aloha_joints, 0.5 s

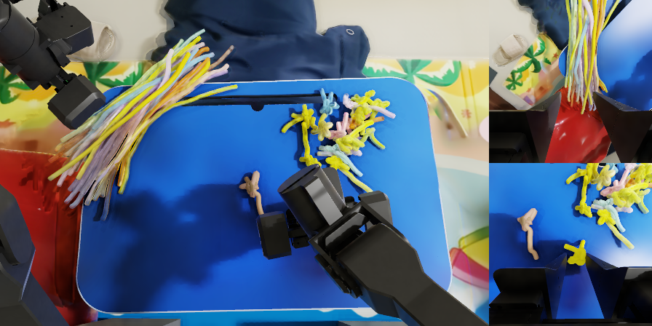R joints 37 79 39 -28 10 23, 246 -85 35, 40 7 -91, 20 -98 1, 25. L joints 9 123 119 -86 3 53, 408 286 136, 1 -5 -100, -69 -72 2, 50. Camera 130 9 708, 28 2 -96, 1 -100 -2
[0.154, 2.145, 2.084, -1.505, 0.050, 0.920, 0.58, 0.643, 1.381, 0.685, -0.496, 0.179, 0.400, 0.30]

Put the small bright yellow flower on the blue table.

[0.154, 2.145, 2.084, -1.505, 0.050, 0.920, 0.60, 0.645, 1.362, 0.709, -0.539, 0.180, 0.402, 0.50]
